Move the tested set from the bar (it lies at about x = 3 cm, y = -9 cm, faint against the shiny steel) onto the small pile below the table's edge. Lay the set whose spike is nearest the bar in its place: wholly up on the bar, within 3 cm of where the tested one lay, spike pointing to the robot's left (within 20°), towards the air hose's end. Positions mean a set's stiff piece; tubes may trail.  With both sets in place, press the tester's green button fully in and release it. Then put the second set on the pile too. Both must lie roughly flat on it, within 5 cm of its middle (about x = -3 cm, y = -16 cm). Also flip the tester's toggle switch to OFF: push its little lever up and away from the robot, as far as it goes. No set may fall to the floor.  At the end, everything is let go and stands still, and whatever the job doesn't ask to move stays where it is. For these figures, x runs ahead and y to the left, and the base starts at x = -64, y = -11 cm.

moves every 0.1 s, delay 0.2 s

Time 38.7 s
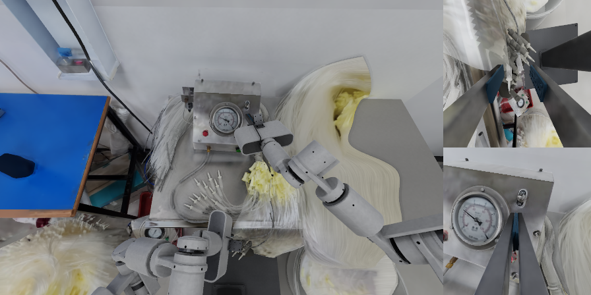C564 R526643353480546586597499523000e600614246 L509680245526596496485500401039e438645239 E500545

hold
R500500504
R500501508
R499500509
R498498509
R499496509
R499494508
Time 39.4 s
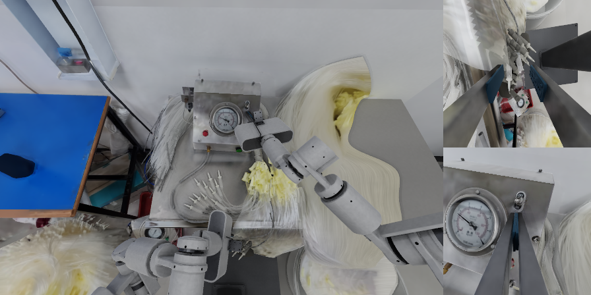C564 R526643356480546586597499523000e598613246 L509680245526596496485500401039e438645239 E500545

R500495506
R500496504
R500496503
R500496504
R500496504
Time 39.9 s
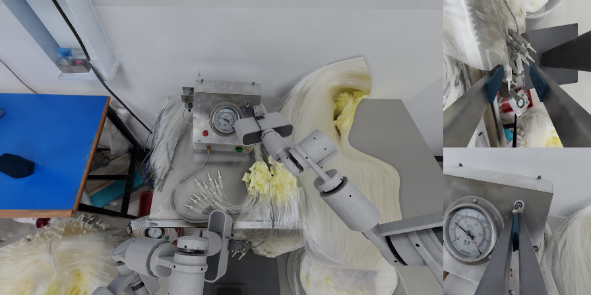C564 R526641359480546586597499523000e595611246 L509680245526596496485500401039e438645239 E500545

R499495504
R500497503
hold
R501502496
R502505493
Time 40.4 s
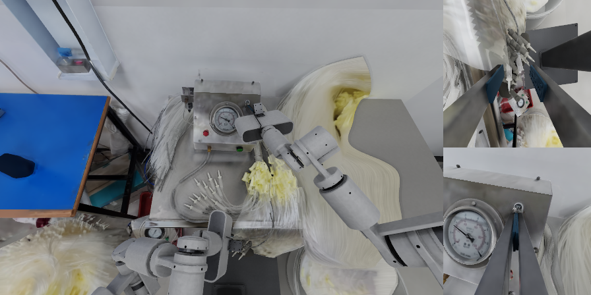C564 R526640361480547586597499523000e594610246 L509680245526596496485500401039e438645239 E500545

R502507494
R501500494500500500540
R500492492500500500540
R501491492500500500540
R501492492500500500527
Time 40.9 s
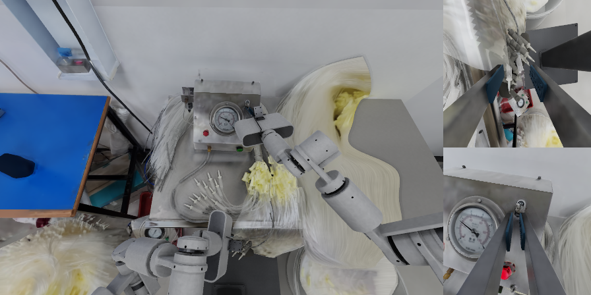C564 R526640358479546586597499524016e597611246 L509680245526596496485500401039e438645239 E500545

R501493492500500500514
R500493492
R501494492
R501494492
R501496496
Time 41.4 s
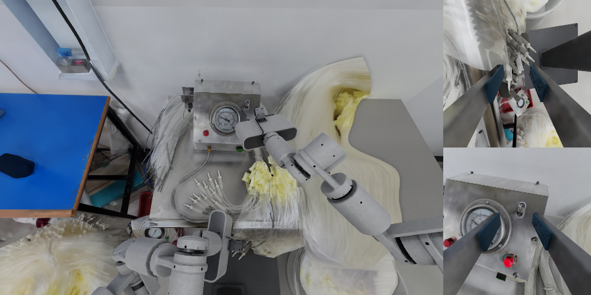C564 R526636353479546586597499524050e600610247 L509680245526596496485500401039e438645239 E500545

hold
hold
hold
hold
hold
